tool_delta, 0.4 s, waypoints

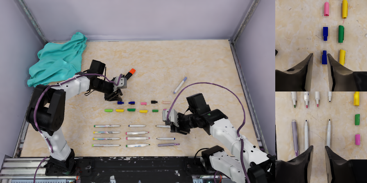R 126 890 311, -72 69 8, 2 -9 100, 24. L -112 909 485, 77 64 2, 2 1 -100, 24. Camera 969, -3 87 49, 100 3 0

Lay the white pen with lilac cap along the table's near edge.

R481552491491506488514 L616464591538502470508
